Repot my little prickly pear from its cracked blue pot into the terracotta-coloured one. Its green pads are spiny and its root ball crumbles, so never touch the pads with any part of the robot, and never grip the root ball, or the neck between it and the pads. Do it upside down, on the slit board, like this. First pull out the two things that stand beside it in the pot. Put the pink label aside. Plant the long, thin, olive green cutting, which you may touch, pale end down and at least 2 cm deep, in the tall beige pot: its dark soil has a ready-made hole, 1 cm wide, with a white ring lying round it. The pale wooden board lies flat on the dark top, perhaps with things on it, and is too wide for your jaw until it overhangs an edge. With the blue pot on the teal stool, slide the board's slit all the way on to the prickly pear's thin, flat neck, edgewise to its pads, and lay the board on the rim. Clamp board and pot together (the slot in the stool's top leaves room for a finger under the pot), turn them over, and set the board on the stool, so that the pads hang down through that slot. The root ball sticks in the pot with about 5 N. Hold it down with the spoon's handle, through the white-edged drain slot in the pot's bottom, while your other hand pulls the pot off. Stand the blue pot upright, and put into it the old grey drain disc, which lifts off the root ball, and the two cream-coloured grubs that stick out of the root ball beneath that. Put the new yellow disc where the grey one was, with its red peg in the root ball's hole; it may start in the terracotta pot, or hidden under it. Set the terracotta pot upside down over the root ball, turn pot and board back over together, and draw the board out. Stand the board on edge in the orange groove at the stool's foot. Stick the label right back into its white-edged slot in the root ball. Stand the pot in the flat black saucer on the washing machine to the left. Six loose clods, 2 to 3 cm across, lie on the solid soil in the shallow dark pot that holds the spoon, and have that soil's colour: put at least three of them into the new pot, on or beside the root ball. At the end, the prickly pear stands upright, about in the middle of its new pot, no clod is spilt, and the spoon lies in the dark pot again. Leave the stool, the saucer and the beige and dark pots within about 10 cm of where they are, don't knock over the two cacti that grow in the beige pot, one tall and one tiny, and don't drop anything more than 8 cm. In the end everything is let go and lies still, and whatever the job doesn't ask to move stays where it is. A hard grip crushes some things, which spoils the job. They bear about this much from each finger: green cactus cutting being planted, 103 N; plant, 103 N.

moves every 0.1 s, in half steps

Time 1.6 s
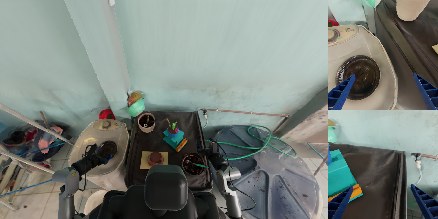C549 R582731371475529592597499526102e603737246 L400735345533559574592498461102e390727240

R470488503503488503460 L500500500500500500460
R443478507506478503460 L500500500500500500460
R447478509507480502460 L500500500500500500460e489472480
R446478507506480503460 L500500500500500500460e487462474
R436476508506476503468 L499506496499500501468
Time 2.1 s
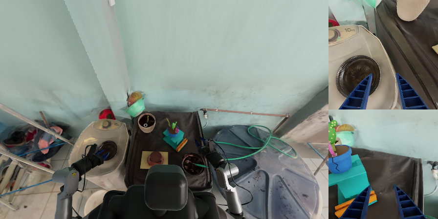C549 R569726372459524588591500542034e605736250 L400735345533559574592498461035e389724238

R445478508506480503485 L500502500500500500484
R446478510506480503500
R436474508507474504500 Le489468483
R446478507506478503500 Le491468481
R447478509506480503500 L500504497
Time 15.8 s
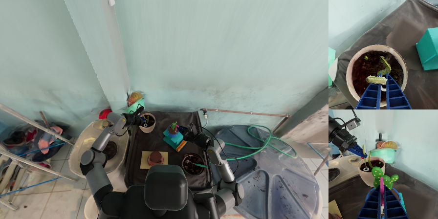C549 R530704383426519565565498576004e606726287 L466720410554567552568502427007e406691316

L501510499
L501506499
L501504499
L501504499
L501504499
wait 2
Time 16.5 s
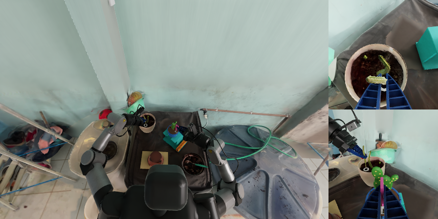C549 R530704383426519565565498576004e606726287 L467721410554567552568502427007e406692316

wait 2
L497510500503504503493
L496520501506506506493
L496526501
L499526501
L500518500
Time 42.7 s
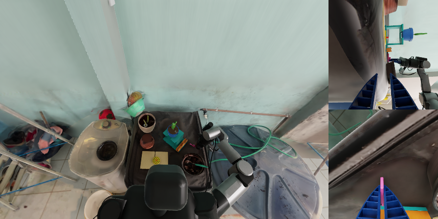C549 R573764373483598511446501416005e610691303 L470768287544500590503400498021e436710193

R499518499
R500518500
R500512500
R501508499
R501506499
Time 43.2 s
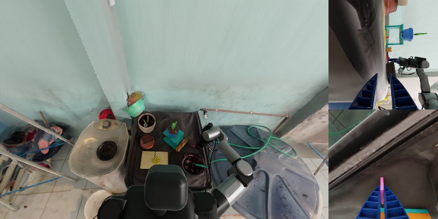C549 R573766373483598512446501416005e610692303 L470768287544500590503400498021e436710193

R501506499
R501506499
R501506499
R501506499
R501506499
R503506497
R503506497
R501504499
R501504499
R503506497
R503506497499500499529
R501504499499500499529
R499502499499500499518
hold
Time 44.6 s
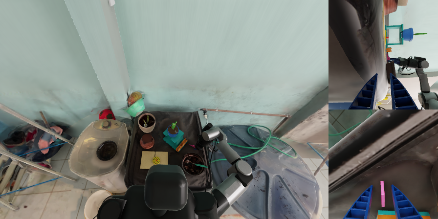C549 R573767373484598511446501416033e610692303 L470768287544500590503400498021e436710193

hold
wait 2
R499452501501500501500
R497406503
R498424510504500502490
R498470507503500503490
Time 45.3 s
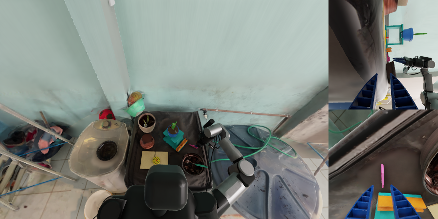C549 R573755373483598512446501416027e610688303 L470768287544500590503400498021e436710193

R501496499499500501495
hold
hold
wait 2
R487498498503494500500e499498501
R458496493504474499500e494496508
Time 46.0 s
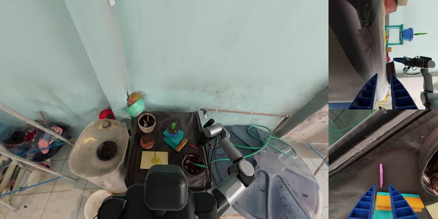C549 R571755373483598511450501413024e609688304 L470768287544500590503400498021e436710193

R420496485507448496500e483494519
R386496473510426493500e475492529
R367496455512410492500e468488533
R362498438513400490500e464482534
R369502423513398490500e461478534
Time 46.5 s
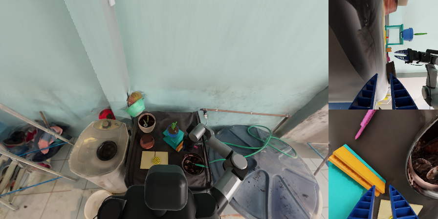C549 R541754361482598508524512404024e602685311 L470768287544500590503400498021e436710193

R388504411512400489500e461476532
R412506410510406488500e462476527
R433508418507418490500e465478522
R456508434504438493500e474482516
R477506458503464494500e484488509
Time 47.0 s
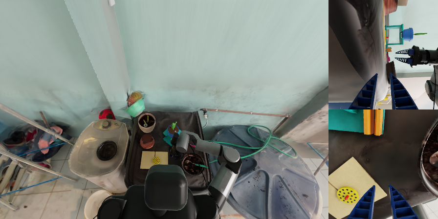C549 R523756342487599503582513444024e594680317 L470768287544500590503400498021e436710193

R492502483501486499500e493494504
R497500497
hold
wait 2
R493502501501494499500e491500505
R472502505507474496500e471504519
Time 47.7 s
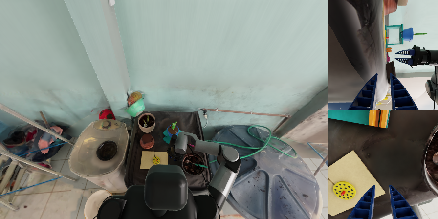C549 R521756341488599504587513452024e591680318 L470768287544500590503400498021e436710193

R443504507513450493500e443510532
R421504506517434492500e421512539
R407504503520426489500e407512539
R404502497520424486500e400510534
R410502489519430488500e405508524
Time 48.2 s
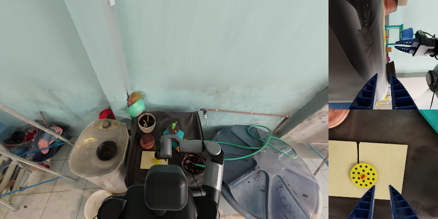C549 R501757341491599514599507514024e572682326 L470768287544500590503400498021e436710193

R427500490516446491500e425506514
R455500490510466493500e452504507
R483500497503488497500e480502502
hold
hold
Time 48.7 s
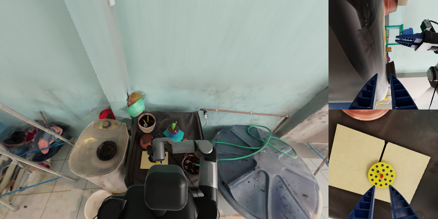C549 R493757340492598518594502534024e562683328 L470768287544500590503400498021e436710193

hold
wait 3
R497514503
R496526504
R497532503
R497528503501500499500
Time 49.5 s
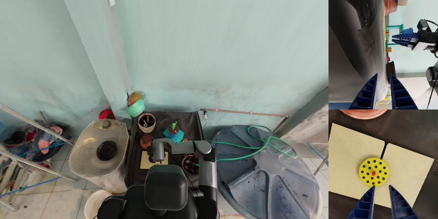C549 R493761341492598518594501534024e562685328 L470768287544500590503400498021e436710193

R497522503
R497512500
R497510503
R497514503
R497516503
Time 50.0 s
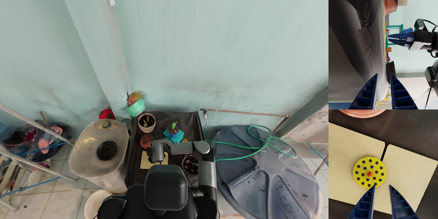C549 R493765342493598518594500534024e561687328 L470768287544500590503400498021e436710193

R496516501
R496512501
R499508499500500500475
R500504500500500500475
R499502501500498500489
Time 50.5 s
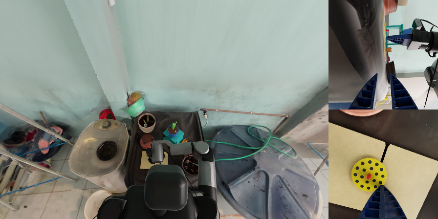C549 R492767342493598518594500534000e560688328 L470768287544500590503400498021e436710193

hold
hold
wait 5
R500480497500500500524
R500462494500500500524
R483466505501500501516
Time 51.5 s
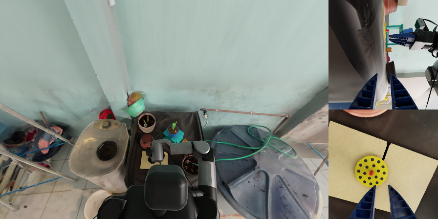C549 R491763341493598518594500535022e560686328 L470768287544500590503400498021e436710193

R470482515
R474492511500500503500
R481502509
R484510509
R486512508
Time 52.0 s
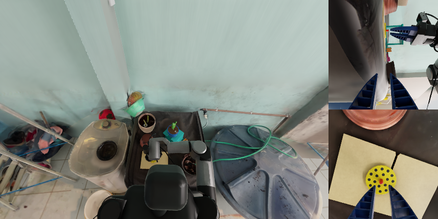C549 R486763344491598518594502535023e556686329 L470768287544500590503400498021e436710193

R493506504
R497508503
R500512503
R500516503
R500514503
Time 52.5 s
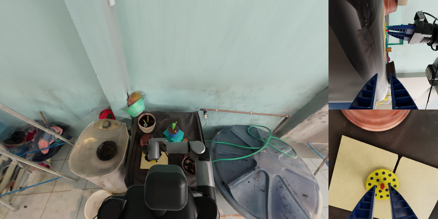C549 R485766345491598519594502535023e554688329 L470768287544500590503400498021e436710193

R501510501
R500504500499500501477
R500502500499500501477
R500500500500502500490
hold
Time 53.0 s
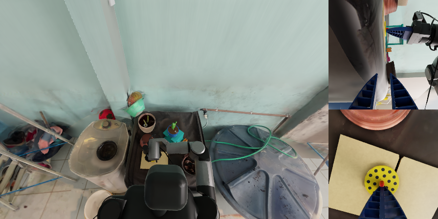C549 R485767345491598518594502534000e555689329 L470768287544500590503400498021e436710193

hold
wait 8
R500500500500500500522
R500500500500500500522
R500500500500500500515
hold
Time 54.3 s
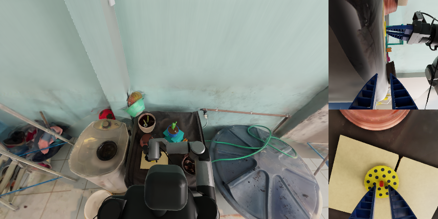C549 R485767345491598518594502534021e555689329 L470768287544500590503400498021e436710193

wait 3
R499498501
R499496501
R497498503
hold
hold
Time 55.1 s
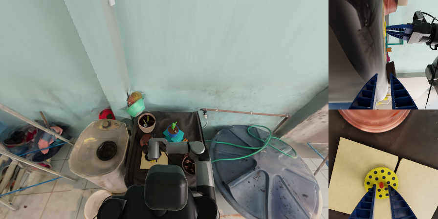C549 R485766346491598518594502534021e554689329 L470768287544500590503400498021e436710193

hold
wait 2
R497500506501498501500
R495500510
R497500508503500500478
R497500503503502500478
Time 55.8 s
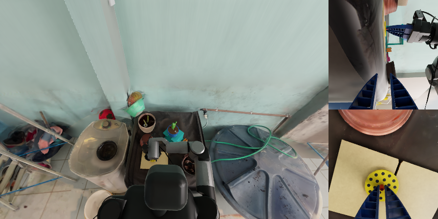C549 R484766347491598519594502534007e554688329 L470768287544500590503400498021e436710193

R497500500500500500491
R500502500500500500494
R501502501500500500494
R501500501500500500494
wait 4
R517466498
R534432495
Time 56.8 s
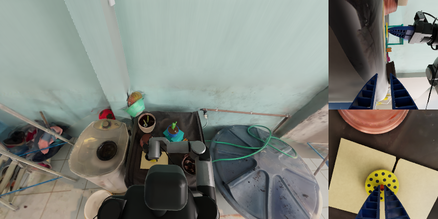C549 R487762346491598519594502534006e556687328 L470768287544500590503400498021e436710193

R552446494
R565482493
R575504486
R546502490
R544500491
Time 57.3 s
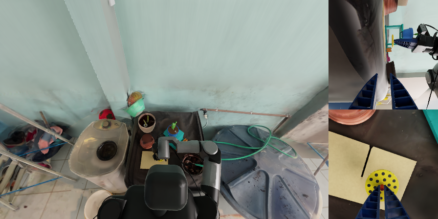C549 R501758345491598520594502534006e571683327 L470768287544500590503400498021e436710193

R558500489
R574502488
R544502491
R544502491
R557500487
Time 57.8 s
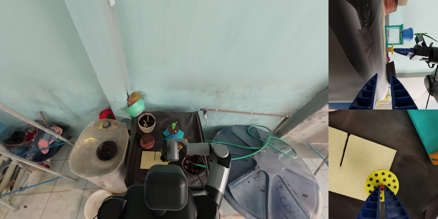C549 R515759342491598520594502534006e584683322 L470768287544500590503400498021e436710193

R567502489
R544502491
R531512492
R527520494
R526522495
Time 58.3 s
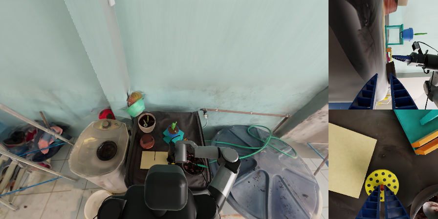C549 R526761341491598520594502534006e594683317 L470768287544500590503400498021e436710193

R520516495
R510516496
R503516500
R500516497
R499516499
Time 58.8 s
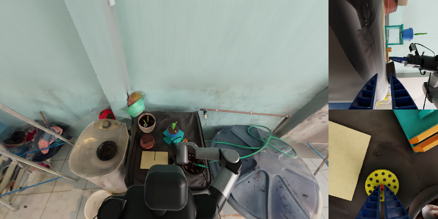C549 R528765341491598520594502534006e596685316 L470768287544500590503400498021e436710193

R499516499
R499516499
R499510499
R499504499
hold
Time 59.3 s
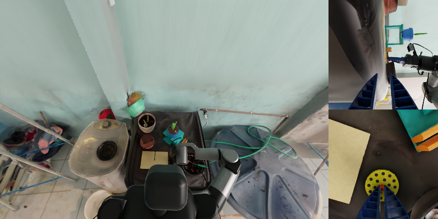C549 R528767340491598519594502534006e596686316 L470768287544500590503400498021e436710193

hold
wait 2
R500500500500500500519
R500500500500500500519
R500500500500500500513
hold
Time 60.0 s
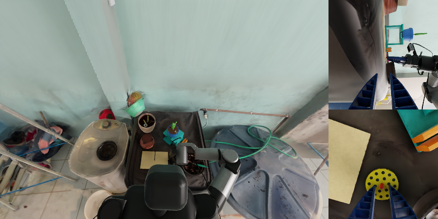C549 R528768340491598519594502534023e595686316 L470768287544500590503400498021e436710193

hold
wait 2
R494466500499502499500
R489432500494504497500
R463448522494508497500
R444484540492512494500
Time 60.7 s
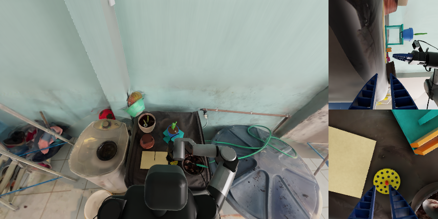C549 R523759342494599515596501529023e589682319 L470768287544500590503400498021e436710193

R440502538486514494500
R440502538489514497531
R440502538490514498531
R441502534490512498518
R441504537492514500500
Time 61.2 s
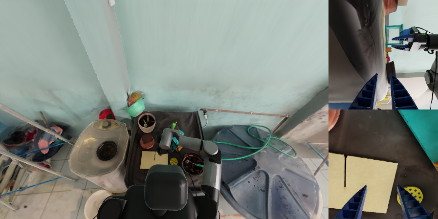C549 R507760352497600506599502517054e569685327 L470768287544500590503400498021e436710193

R441506537493514501500
R447508534496512501500
R468504522497508500500
R475504518497508500500
R474506519497508500500
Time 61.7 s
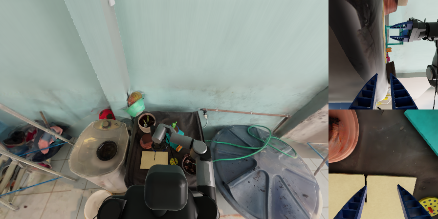C549 R496762359496600503600504507054e555687328 L470768287544500590503400498021e436710193

R474506516497508500500
R478504512499506499500
R484502509500504500500
R488502508500504500500
R490502510
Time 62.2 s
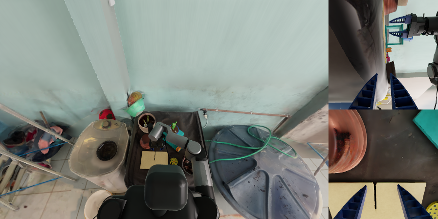C549 R492763362496600502600503502054e548688328 L470768287544500590503400498021e436710193

R487502510500502500500
R487502510500504500500
R488502508
R493500504
hold
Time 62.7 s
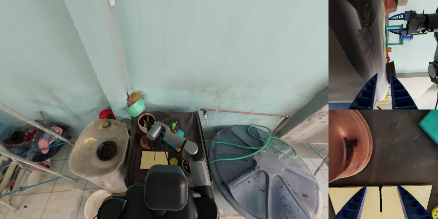C549 R489764364496600502600504500054e544688327 L470768287544500590503400498021e436710193

hold
hold
R502514496
R502528493
R503530492
R502526496
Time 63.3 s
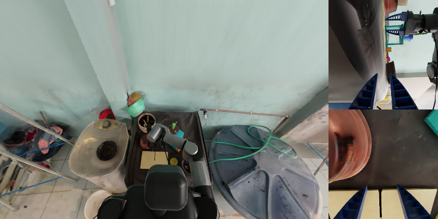C549 R489768363496600502600504501054e545690328 L470768287544500590503400498021e436710193

R501514499
R501506499
R498502477
R496502455
R494502442
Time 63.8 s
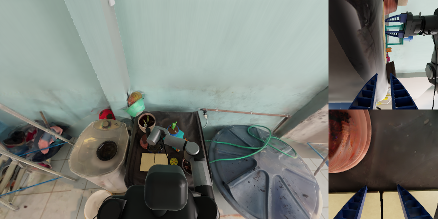C549 R488769357497600502600503500054e547691328 L470768287544500590503400498020e436710193

R496502443
R496502446
R496502446
R496502446
R496502443
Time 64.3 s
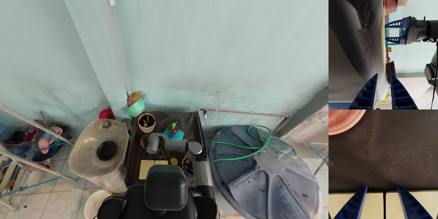C549 R487770343497600502600503500054e551691328 L470768287544500590503400498020e436710193

R496502449
R497502456
R498502466
R499500482
R500500486
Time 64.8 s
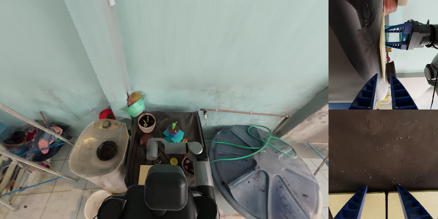C549 R486770334497600502600503500054e552691328 L470768287544500590503400498020e436710193

R500500483
R499502482
R500502486
R500500486
R499500484
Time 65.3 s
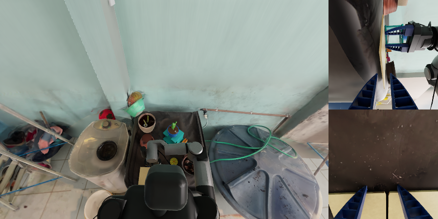C549 R486770330497600502600503500054e552691328 L470768287544500590503400498020e436710193

R499502484
R500502492
hold
hold
hold
R500470508
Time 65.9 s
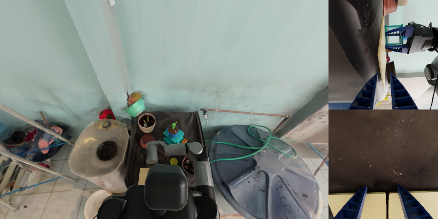C549 R486769329497600502600503501054e552691328 L470768287544500590503400498020e436710193

R500440517
R498450518503500500480
R500480508503500500480
R503496500500500500489
hold
